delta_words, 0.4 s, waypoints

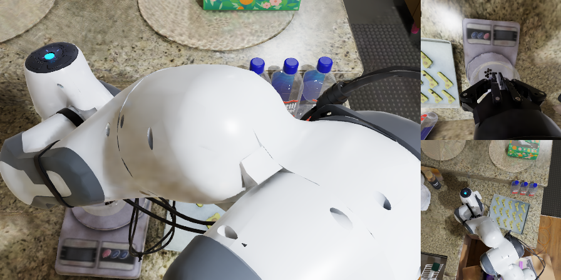R -193 758 441, 2 100 0, -100 2 4, 13. Camera 812, 2 80 60, 100 -2 0

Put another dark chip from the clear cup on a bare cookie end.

R left 1 down 8 tipaway 0 open 1
